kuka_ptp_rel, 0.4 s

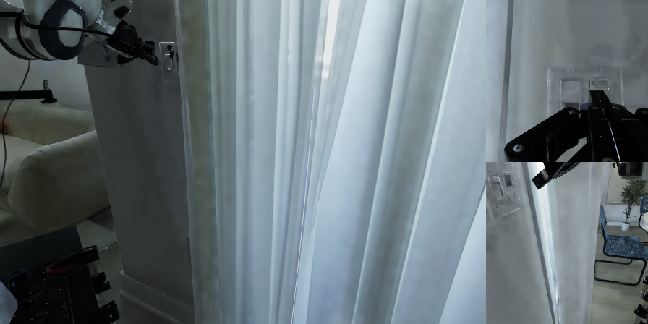R joints 15 -22 20 -153 10 190 1, 487 306 432, 75 39 -54, -44 90 4, 0. Camera 180 -580 500, 52 76 -39, 82 -57 -1

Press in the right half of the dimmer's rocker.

GRIP(0.4)
